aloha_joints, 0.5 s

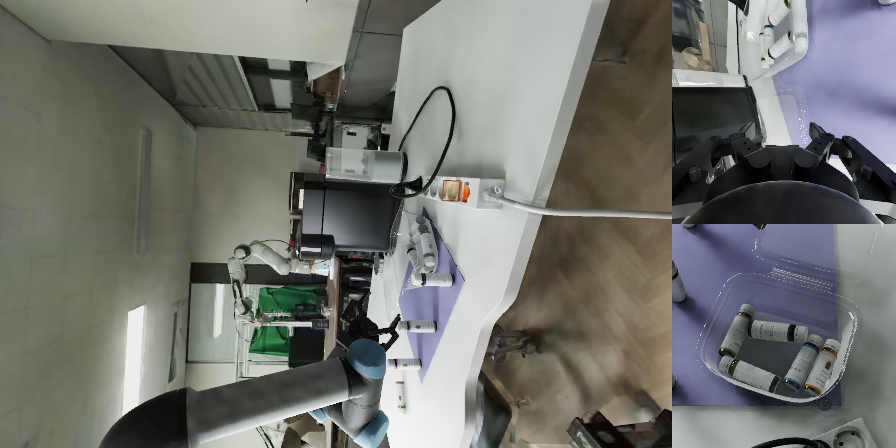R joints -173 -50 122 -207 -121 118, 608 81 74, 66 -44 -61, -51 34 -79, 85. Camera -27 -500 283, 87 48 -9, -6 -8 -99
[-3.021, -0.869, 2.129, -3.605, -2.112, 2.052, 1.00]

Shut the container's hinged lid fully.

[-3.043, -1.104, 2.192, -3.586, -2.151, 1.960, 1.00]
